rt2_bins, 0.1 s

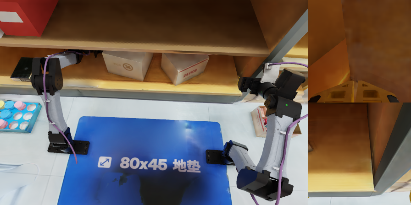R 272 -442 312, 85 1 -53, 2 -100 2, 93. L 551 269 190, 42 -90 -11, -91 -42 -3, 0. Camera -195 -33 914, 47 2 -88, 7 -100 2

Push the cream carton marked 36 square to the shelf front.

0 128 128 128 128 128 128 0 131 127 128 127 128 127 255
